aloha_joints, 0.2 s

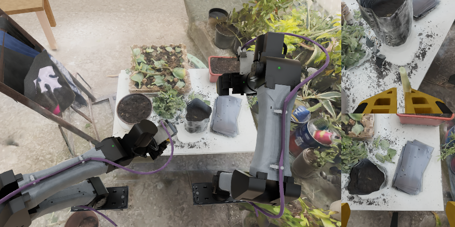R joints -12 77 98 -83 -7 -10, 278 -268 319, 49 1 -87, 1 -100 -1, 93. L joints -56 60 35 -17 -2 6, 182 -28 146, 45 -60 -66, -84 -53 -10, 3. Camera -106 -27 850, 49 -3 -87, -5 -100 1
[-0.981, 1.053, 0.616, -0.289, -0.042, 0.101, 0.04, -0.211, 1.335, 1.713, -1.441, -0.114, -0.181, 1.00]

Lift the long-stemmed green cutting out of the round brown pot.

[-0.920, 1.040, 0.693, -0.406, 0.099, -0.080, 0.01, -0.198, 1.324, 1.704, -1.436, -0.123, -0.144, 1.00]
